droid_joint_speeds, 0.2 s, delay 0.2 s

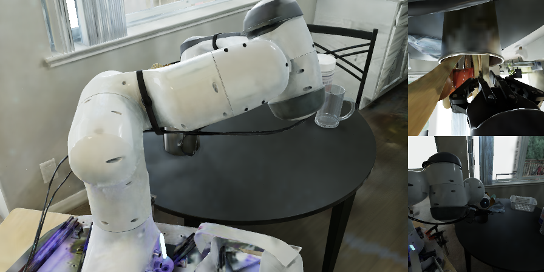R joints -73 72 66 -129 24 176 -115, 618 74 186, 48 73 -48, -83 55 1, 26. Camera -529 -253 828, 82 15 -55, 18 -98 1

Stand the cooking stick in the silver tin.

[0.01, 0.01, 0.00, 0.01, -0.01, 0.00, 0.00, 1.00]
